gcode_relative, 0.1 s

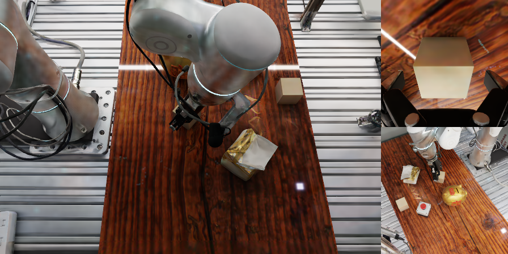R 344 8 43, -22 17 -96, -62 -79 0, 93. Camera 361 -312 725, -1 37 -93, 100 1 -1

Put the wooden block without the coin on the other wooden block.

G91 G1 X-0.1 Y-0.2 Z0.6 A0.2 B0.0 C0.0 S59.6
